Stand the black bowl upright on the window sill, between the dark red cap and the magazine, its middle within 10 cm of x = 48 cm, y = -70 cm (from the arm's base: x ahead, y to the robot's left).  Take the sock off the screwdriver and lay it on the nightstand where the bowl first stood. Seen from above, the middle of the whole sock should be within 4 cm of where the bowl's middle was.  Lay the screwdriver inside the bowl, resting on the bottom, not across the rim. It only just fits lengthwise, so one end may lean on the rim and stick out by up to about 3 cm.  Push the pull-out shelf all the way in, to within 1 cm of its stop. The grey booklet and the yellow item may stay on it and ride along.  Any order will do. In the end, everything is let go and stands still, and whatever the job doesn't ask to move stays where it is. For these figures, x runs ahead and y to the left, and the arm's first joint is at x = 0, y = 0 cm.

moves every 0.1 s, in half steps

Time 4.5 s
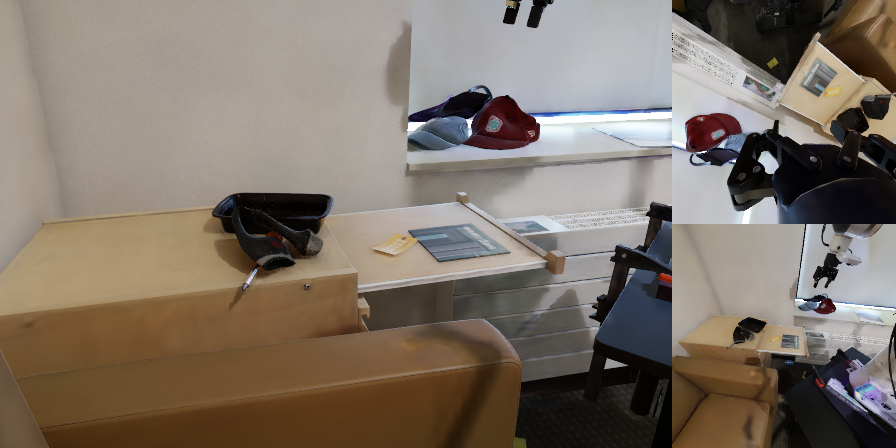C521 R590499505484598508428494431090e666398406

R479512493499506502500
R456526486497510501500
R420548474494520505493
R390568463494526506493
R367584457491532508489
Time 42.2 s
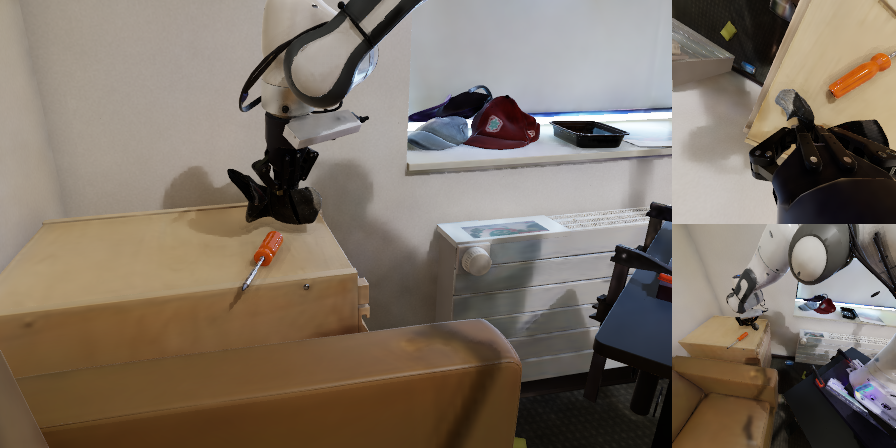C521 R479571470492597522426509434014e584457414

R503470537533524488490
R501472536533524488490
R500476540535522490490
R500478540535522490490
R500480540534522492490
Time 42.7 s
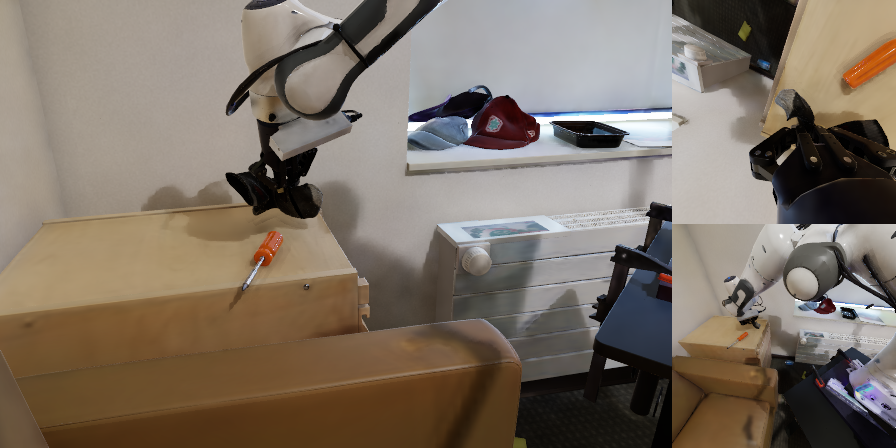C521 R480570475502593537419523446014e582463410

R498482539534520492490
R495484534529516495490
R494486532524512497490
R495484528520508498490
R497484524515506499490
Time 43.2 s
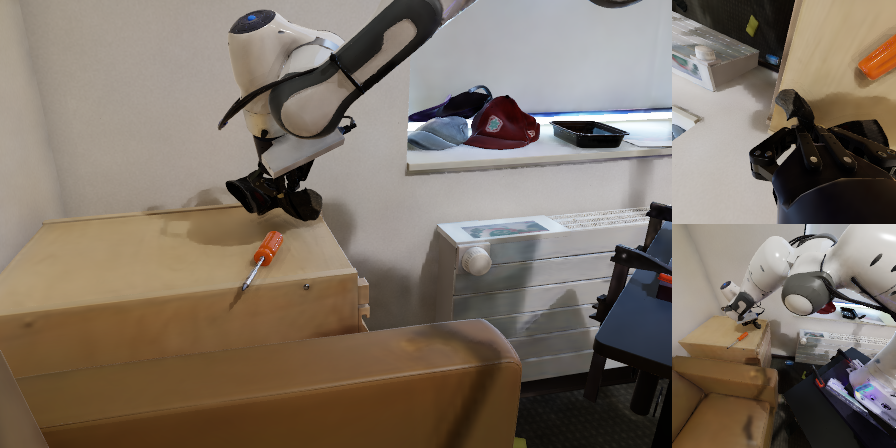C521 R480573479507589545417530453014e581471410

R497484522513506500490
R498484520511504499490
R500484519511504499490
R501484517509504499490
R501484515509504499490
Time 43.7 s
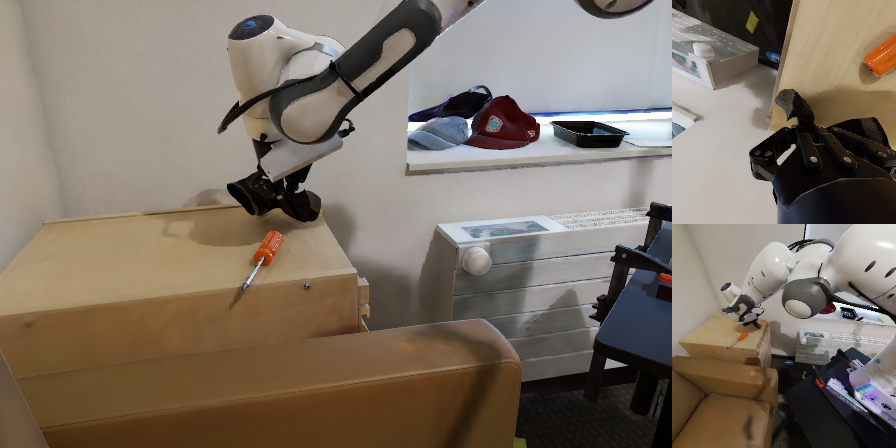C521 R479574480507588547417531454014e580474411

R503484511509504499490
R505484512509506499490
R505482510509506499490
R505482510507504498490
R503484509507504498490
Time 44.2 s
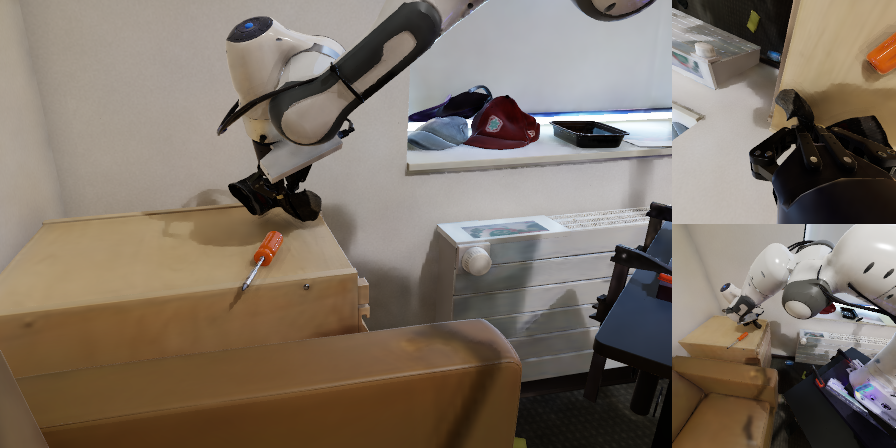C521 R480574481508587548416532456014e580474411

R502484507
R499486504
R497490501
R498494499
hold
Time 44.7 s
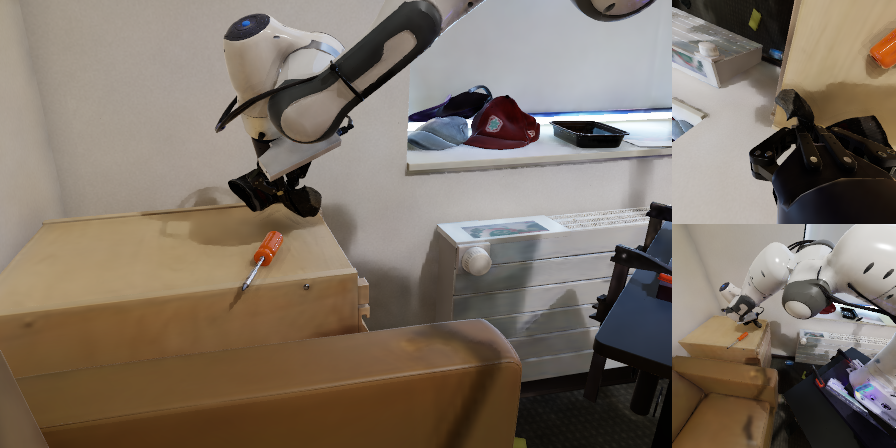C521 R480572482509586550416533457014e580474411

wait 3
R504504501
R505508506
R504512508
R507516511
R506520513
R505518512
R501514511
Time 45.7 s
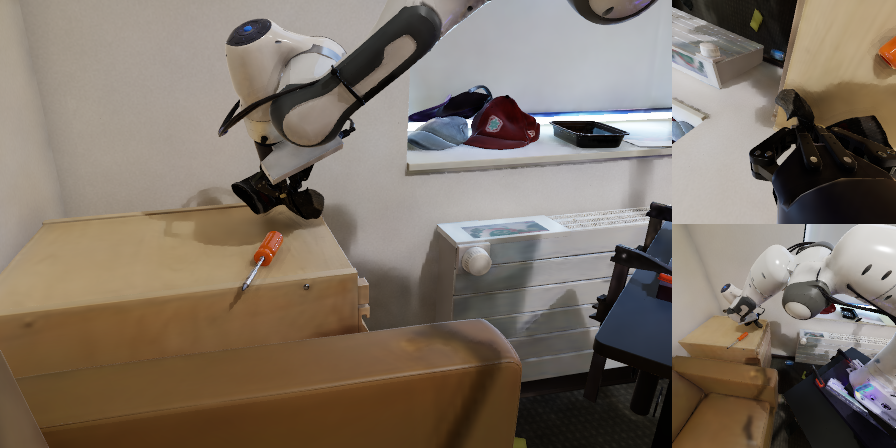C521 R481574483510586550416534458014e580475411

R498510508
R494508505
R494508505
R495508503
R495508503
R495508503
R495508503
R495506503
R496506501
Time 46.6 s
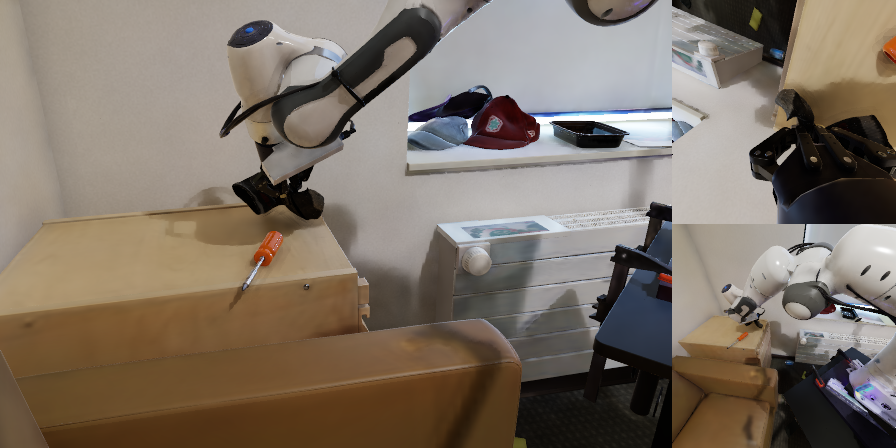C521 R481574484509586550416534458014e580475412

R498506499
R499506497
R501504498
R501504498
R501504498
hold
R501502498498500499540
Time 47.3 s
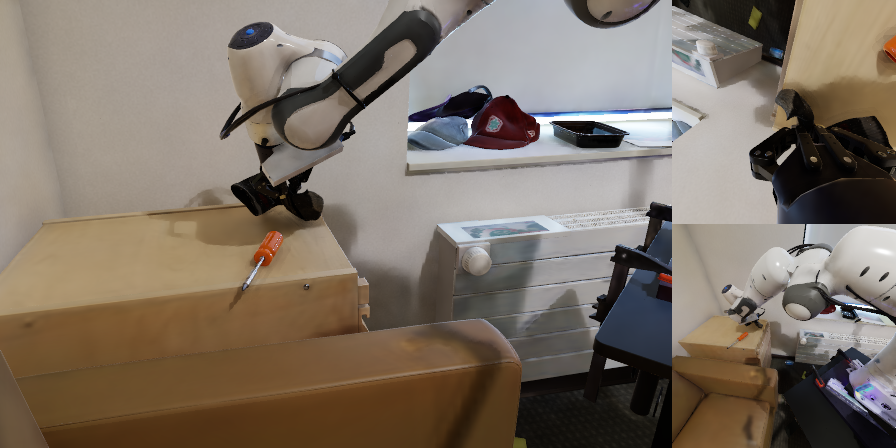C521 R480575484509586550416533457014e580476412

R501502498498500499540
R501500498498500499540
R498494499499500502533
R496488499499498502522
R496488499499500502513
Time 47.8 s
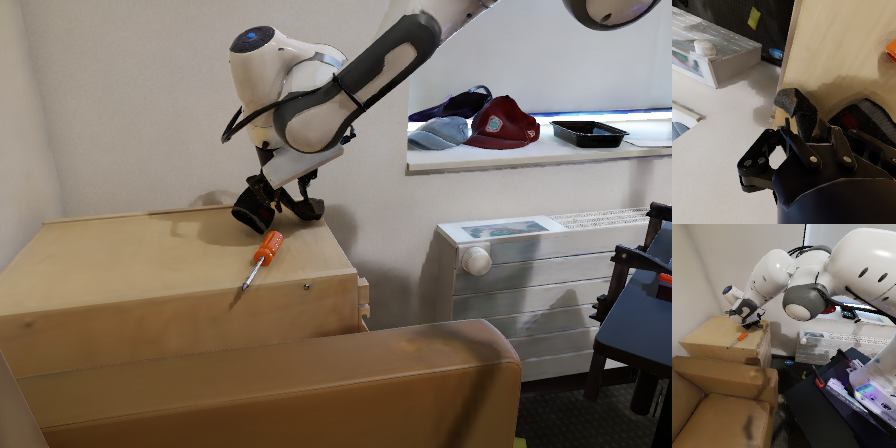C521 R480576484508586550416533457057e580476412

R501490498
R503490499
R504492499
R504494499
R507498498
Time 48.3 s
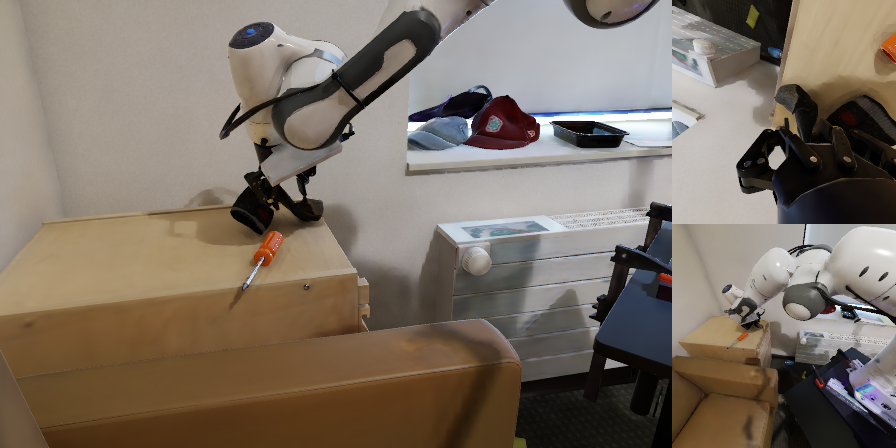C521 R479575484507586550416532457058e580476412

R509500499
R509502499
R509502499
R504478482
R500452468
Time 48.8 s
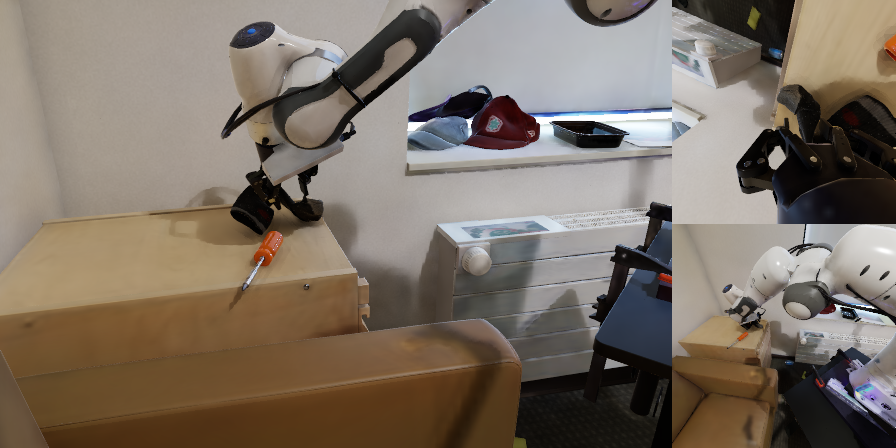C521 R480574484508586550416532457058e581474412

R495424450494506505500
R495402437489512509500
R499408424474532521500
R503422411461550530500
R507466380450564532500
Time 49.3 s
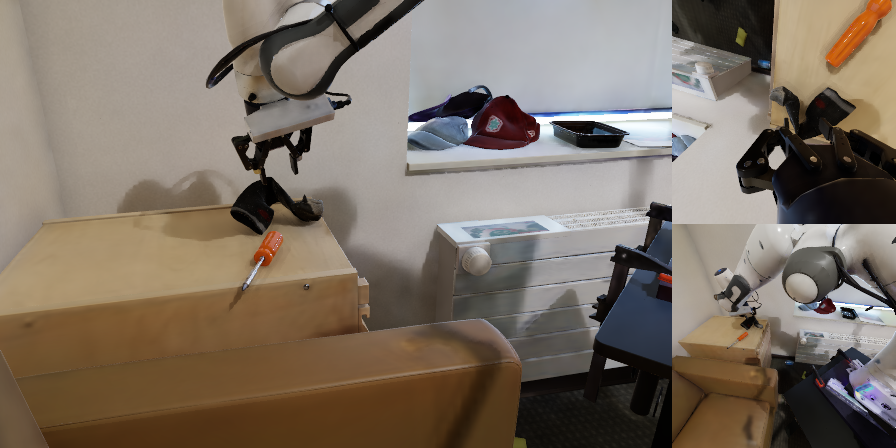C521 R476560474503591541409520463058e582463408

R506502355445568533500
R504532348445568529500
R503548354448566523500
R500544389458558518500
R496534419468548515500
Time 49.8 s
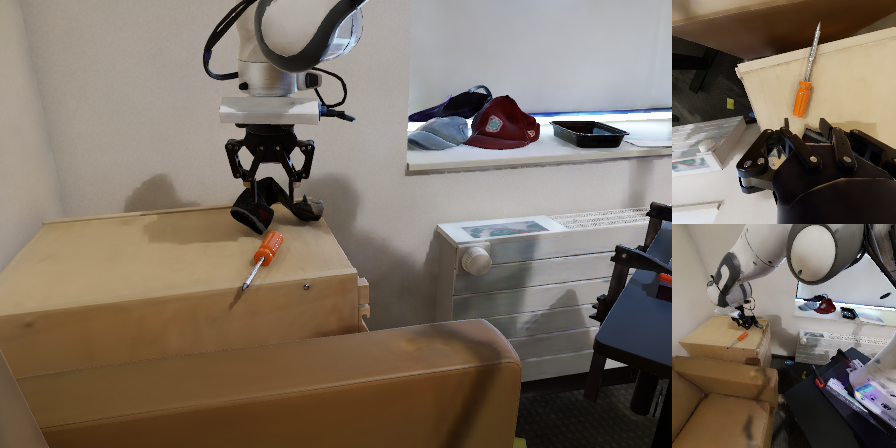C521 R476564447497600508400497497058e584454406

R496518459480534510500
R496506486489522507500
R497498503494516505500
R495494509496512505500
R495496509496510505500
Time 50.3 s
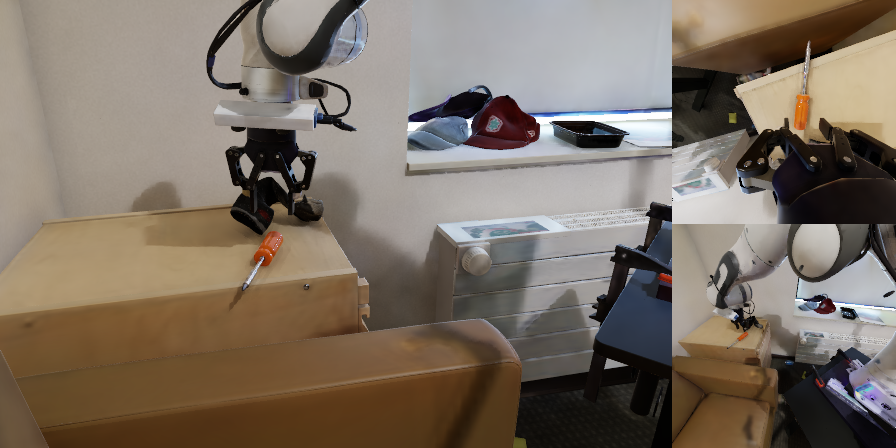C521 R477566441495600502401495508058e584453405

R493496508497510503500
R496498507497508503500
R496500505
R497500503
R498502499
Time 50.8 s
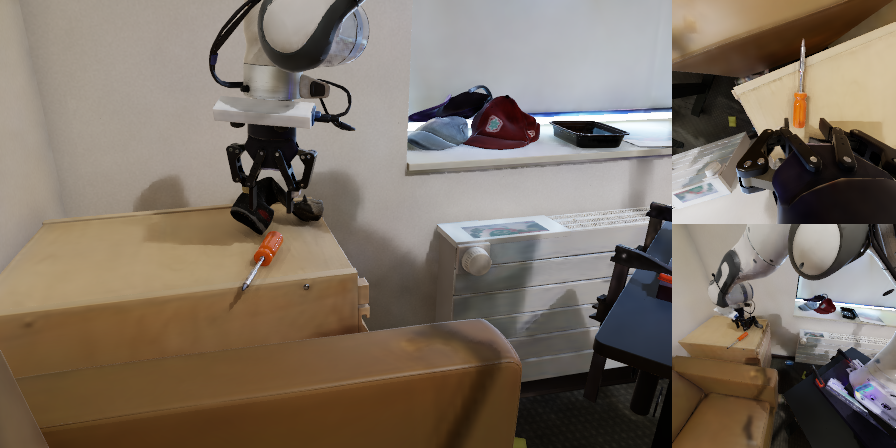C521 R476566442493600500401493513058e585452406

hold
hold
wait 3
R496522501503498499500
R492542499503496499500
R490564499
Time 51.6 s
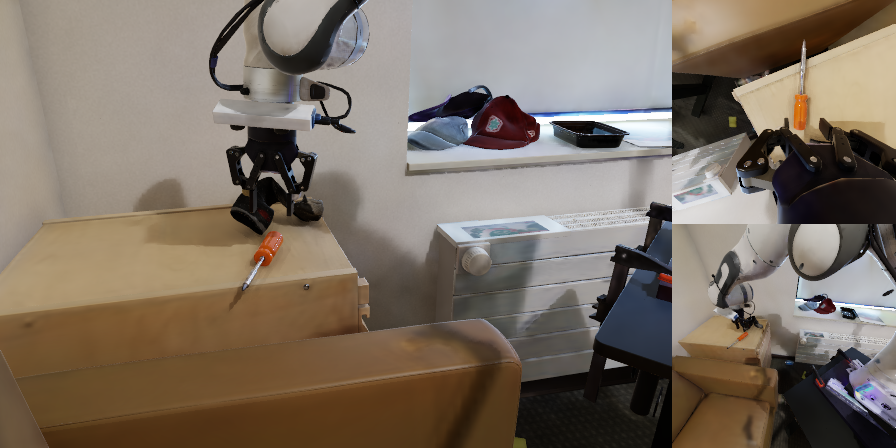C521 R476568441493600500401494512058e584453406

R485576501504494501500
R481576507504494501500
R479558508
R476546509
R476538509
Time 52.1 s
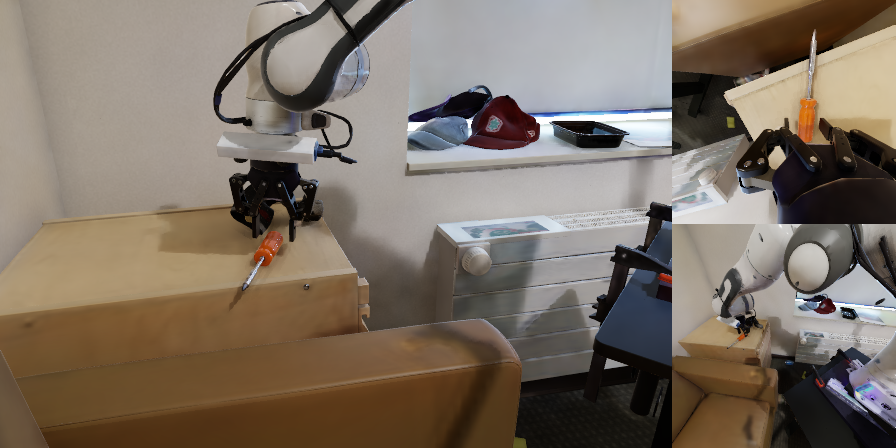C521 R477578440494600501401494511058e583459407

R477534507
R479532508
R479532506
R479530506
R482532505
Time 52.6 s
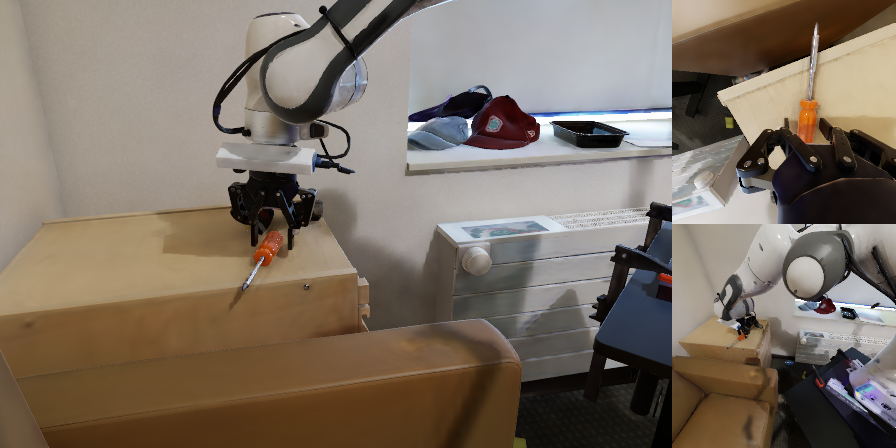C521 R476582441494600501401494511058e582462407

R482530505
R482524505501498503460
R484518505501498503460
R484514505499498502460
R484512503500498500460
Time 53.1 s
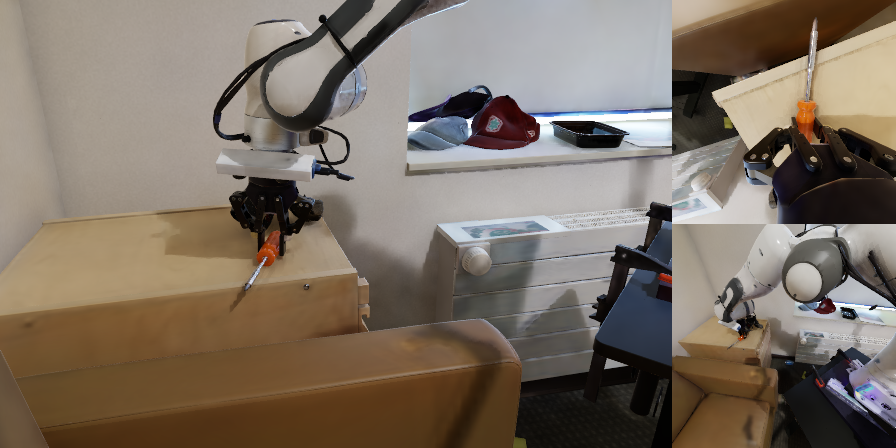C521 R475584441493600501401493511032e581464408

R486512504500498500467
R489512503500498500470
R494512500501498498470
R498512499499498497470
R500512500
